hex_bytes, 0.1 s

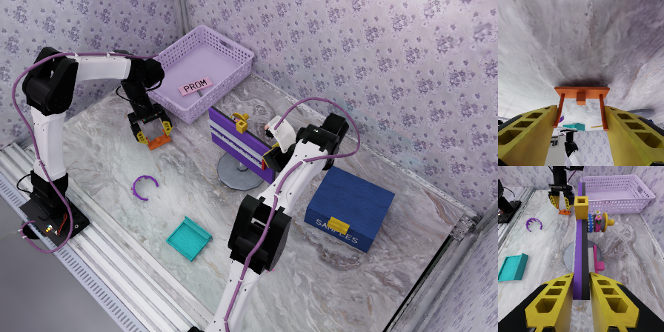R 53 880 642, -59 62 52, 67 1 74, 18. L -286 1017 806, 26 90 -36, 89 -8 45, 58. Camera 1057, 0 82 57, 100 1 0

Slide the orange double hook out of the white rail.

800800800800800800CF2800800800800800800655
